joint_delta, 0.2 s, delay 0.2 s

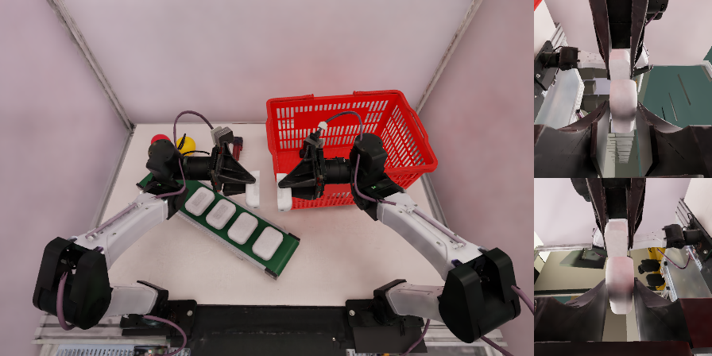R joints 23 73 50 20 -68 89, 208 -35 330, -1 100 -3, -2 -3 -100, 27. L joints -21 77 48 42 72 -103, 224 39 334, 0 -100 2, 1 1 100, 27. Camera -140 -8 872, 56 2 -83, 0 -100 -2

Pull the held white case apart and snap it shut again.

R514509519508524499473 L486507521478485519473
